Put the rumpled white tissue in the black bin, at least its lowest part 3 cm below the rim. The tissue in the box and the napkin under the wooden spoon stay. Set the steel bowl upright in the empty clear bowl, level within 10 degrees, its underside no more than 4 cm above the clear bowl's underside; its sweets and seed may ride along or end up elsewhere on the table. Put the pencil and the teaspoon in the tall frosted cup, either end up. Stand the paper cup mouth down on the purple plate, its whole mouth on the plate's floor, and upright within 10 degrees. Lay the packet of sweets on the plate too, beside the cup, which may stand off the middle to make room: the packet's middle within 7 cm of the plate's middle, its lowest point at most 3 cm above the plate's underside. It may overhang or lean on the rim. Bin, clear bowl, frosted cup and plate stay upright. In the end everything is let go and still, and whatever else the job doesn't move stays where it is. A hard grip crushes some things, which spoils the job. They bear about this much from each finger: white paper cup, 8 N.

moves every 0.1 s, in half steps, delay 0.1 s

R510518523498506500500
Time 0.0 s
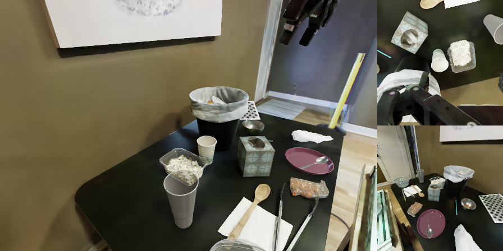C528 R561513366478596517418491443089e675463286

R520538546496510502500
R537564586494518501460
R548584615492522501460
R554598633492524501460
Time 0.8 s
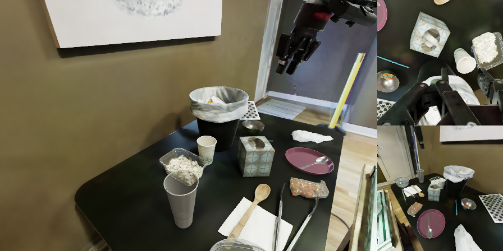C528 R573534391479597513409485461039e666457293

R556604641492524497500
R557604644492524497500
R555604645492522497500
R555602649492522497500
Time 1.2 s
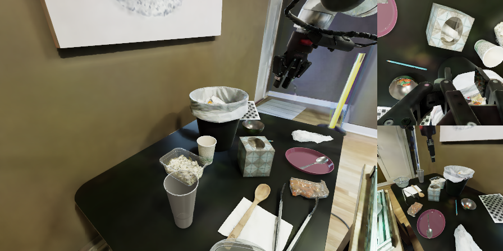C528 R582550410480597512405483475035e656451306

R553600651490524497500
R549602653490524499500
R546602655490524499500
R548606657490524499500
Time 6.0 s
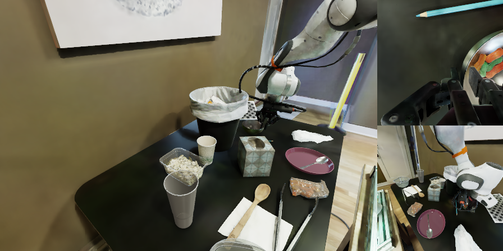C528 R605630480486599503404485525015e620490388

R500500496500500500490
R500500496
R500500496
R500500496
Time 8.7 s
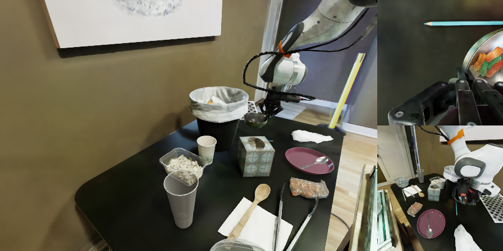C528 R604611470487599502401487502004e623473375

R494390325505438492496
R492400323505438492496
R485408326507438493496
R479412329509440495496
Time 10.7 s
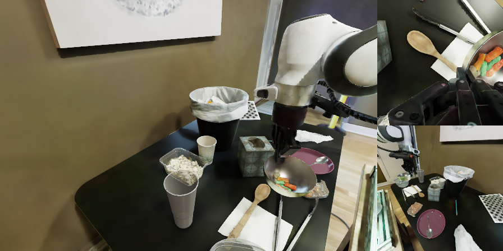C528 R561587351503600496498496400004e644448315

R350510376488442499496
R347516374486442497496
R343524374486444497496
R341530373486444497496
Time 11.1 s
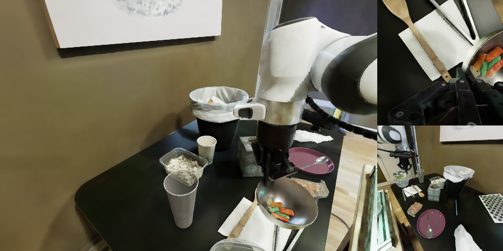C528 R545589331505600495529493405004e633449318

R348540384488444497496
R355550395488446497496
R380556423490456497496
R400562447490464497496
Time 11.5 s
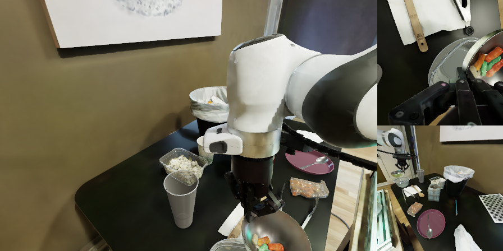C528 R528596311509599491558488419004e614453323

R426544475494478499496
R440524493498488502496
R450504502
R455492504
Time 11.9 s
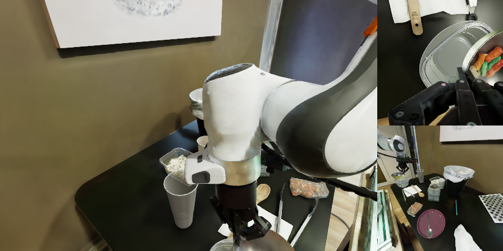C528 R524602307512599489565484426004e604458326

R457488506
R461490505
R467494505
R480498504
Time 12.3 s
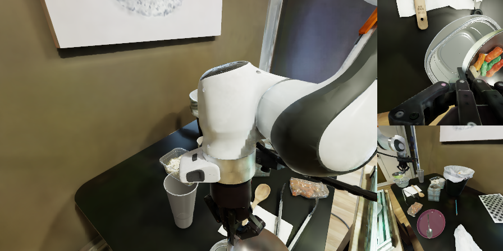C528 R520601308509599489566486426004e602458326

R492502503
hold
R504502500
R504500498
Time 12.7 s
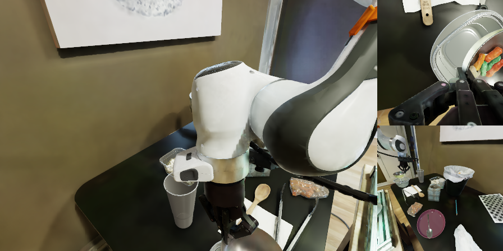C528 R518602308509599489566486426004e601459327

R504498498
R504496500
R502496500
R502496502
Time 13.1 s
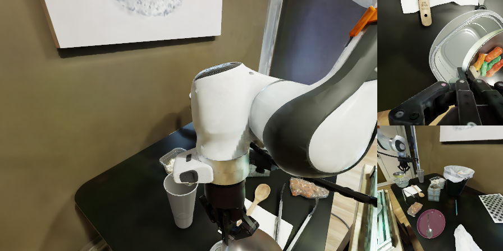C528 R518602308510599489565486426004e601459326

R502496502
R502496502
R502498502
R502518500
R502538500
R502556498
R500570496
R496578496
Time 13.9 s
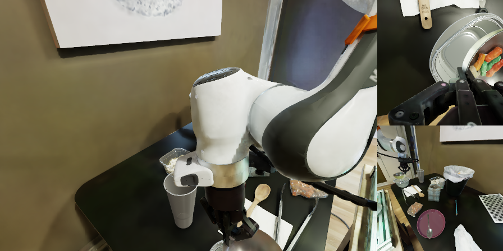C528 R519605308511599490565485426004e599460327

R494578495
R492578495
R491574493
R489572493
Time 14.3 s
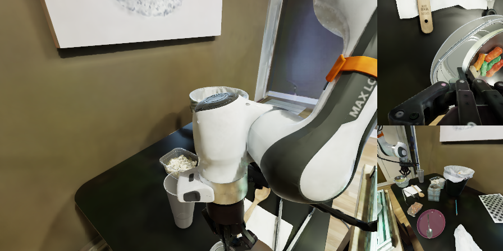C528 R520615309511599490565485426004e593465328

R487570493
R487562493
R487556493
R489540493
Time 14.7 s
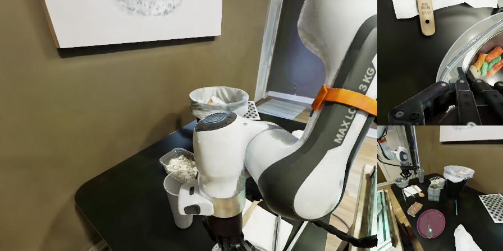C528 R520624308511599490565485426004e588469329

R488526495
R490516495
R490510495
R490510495
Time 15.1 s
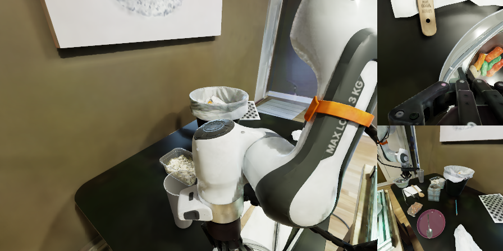C528 R520626308512599490565485426004e586471330

R492510495
R494510495498502502514
R496508498498500502510
R498506498498500500508
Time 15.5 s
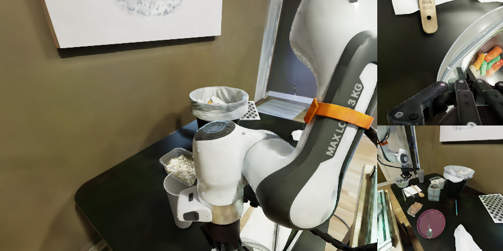C528 R519626308510599490565485426011e585472330

hold
hold
hold
hold
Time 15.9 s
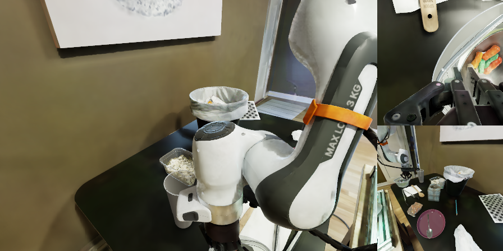C528 R518627308510599489565486426014e585472330

hold
hold
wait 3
R504500498
R504500498
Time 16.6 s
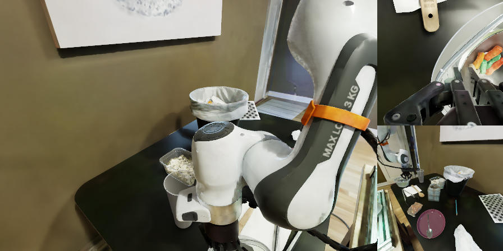C528 R518627308510599489565485426014e585472330

R504500498
R504500498
R504500498
R504500498
R504500498
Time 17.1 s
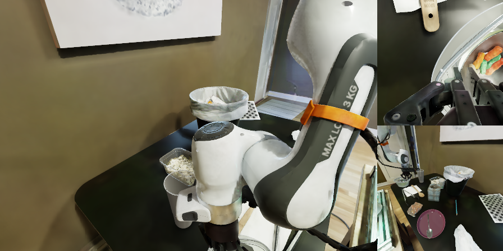C528 R518627308510599489565485426014e585472330

R504500498
R504500498
R504500498
R504500498
R504500498
R504500498
R502476500
R502452502
R499412506
R493374511504502500500
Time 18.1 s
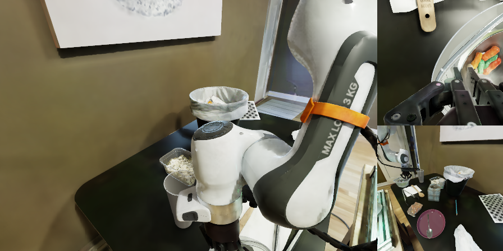C528 R519626307512599488565483426014e586471330

R522358548508506499500
R555356581512508495500
R596390615517510491512
R623424633519512492512
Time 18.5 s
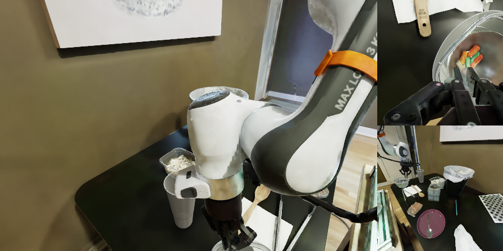C528 R522611312516598489563481424016e595464330

R638454639519514492508
R642472639519514492500
R642478639519512492500
R638478641521510492500
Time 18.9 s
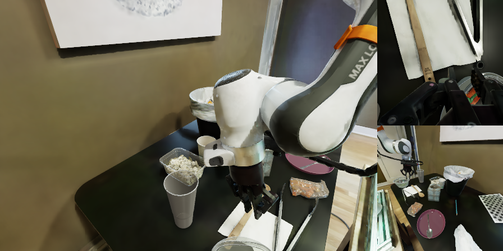C528 R542607330523597493555481419026e607456330

R636478641523510492500
R634478640523510492500
R632478638523510492500
R630478638523512492500
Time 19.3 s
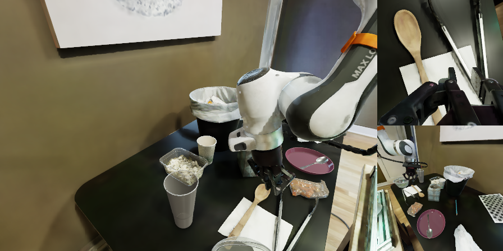C528 R563608349530595499550483415026e615453332

R628480638523512492500
R626482636523512494500
R626484636525514494500
R625486634525514494500
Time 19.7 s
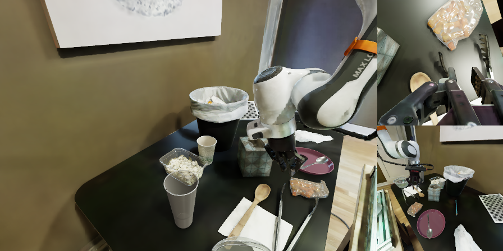C528 R584609369538592504544485411026e621452335

R623490633525514494500
R619496631524514496500
R610510622524512496500
R602524614524512498500
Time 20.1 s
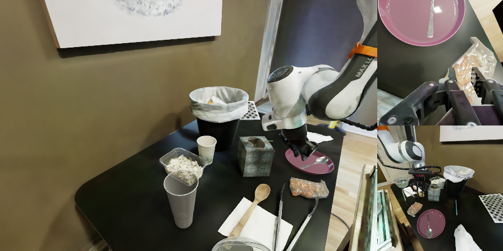C528 R605609388545589509538490408026e625452340

R577540587520510500500
R552550569518508500500
R520536550514506501500
R497522538512504503500
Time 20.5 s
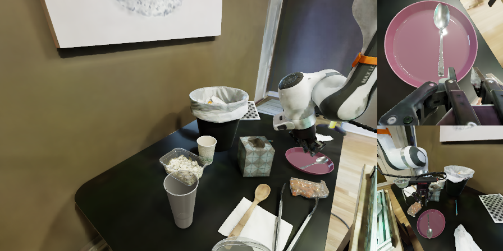C528 R620615398549586513534495406026e625454347

R483506533512502505500
R481496530511500507500
R481492528511500507500
R482492526509500507500
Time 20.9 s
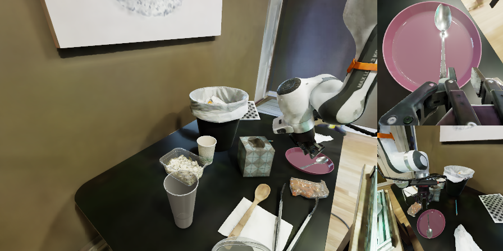C528 R621617399550586513533495406026e622456351

R486492521507500507500
R493492513506500505500
R497494506
R498494500
